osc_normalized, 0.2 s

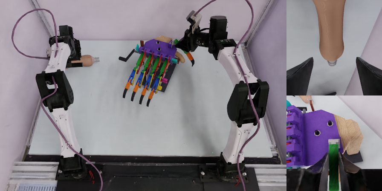R 521 -123 249, 49 81 -32, 84 -54 -8, 16. L 569 385 99, 43 25 -87, 87 14 47, 81. Camera -174 18 958, 51 2 -86, 2 -100 -1

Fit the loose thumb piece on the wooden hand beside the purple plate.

[0.000, 0.002, -0.001, 0.000, 0.000, 0.000, 1.00, -0.004, 0.002, 0.003, 0.000, 0.000, 0.000, -0.90]
